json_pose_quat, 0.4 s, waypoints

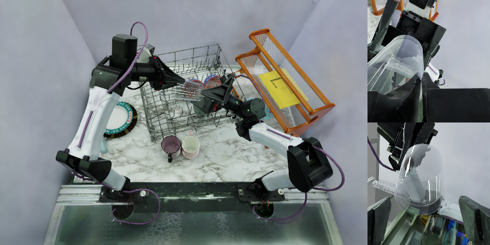R 263 -19 376, 31 87 38, 27 30 -91, 90. L 280 49 440, 32 -87 -38, 22 -32 92, 5. Camera -166 47 948, 49 -1 -87, -1 -100 1
{"right": {"position": [0.263, -0.019, 0.376], "rotation": [0.804, -0.556, 0.052, -0.206], "gripper": 0.090}, "left": {"position": [0.280, 0.049, 0.440], "rotation": [0.552, 0.810, 0.187, 0.073], "gripper": 0.005}}

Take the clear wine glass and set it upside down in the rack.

{"right": {"position": [0.270, -0.005, 0.387], "rotation": [0.804, -0.550, 0.042, -0.219]}, "left": {"position": [0.280, 0.049, 0.441], "gripper": 0.000}}
